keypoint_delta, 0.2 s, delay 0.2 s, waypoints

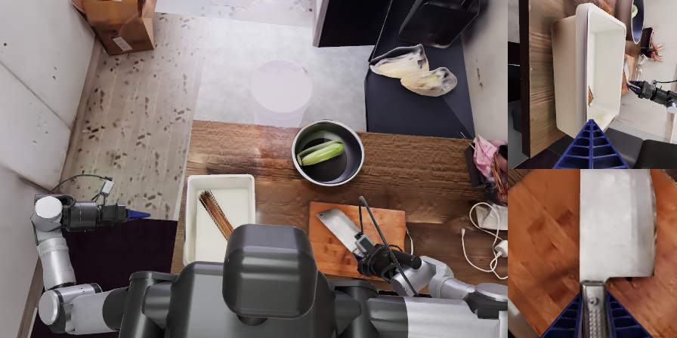R 368 1290 147, -32 88 36, 74 0 68, 25. L -334 1150 251, 85 50 18, 50 -86 6, 0. Camera 1335, 0 94 33, 100 0 0

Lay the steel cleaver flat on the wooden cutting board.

R502509498519500515482500481 L501500501500499499500499499
